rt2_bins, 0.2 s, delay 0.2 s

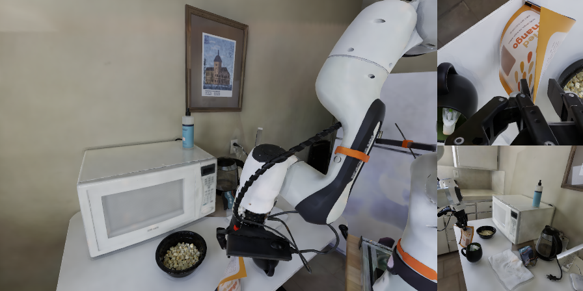R 398 186 163, 22 -8 -97, 77 63 12, 28. Camera 210 545 606, 57 -77 -29, -80 -60 4

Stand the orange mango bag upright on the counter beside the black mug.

0 128 128 128 128 128 128 254
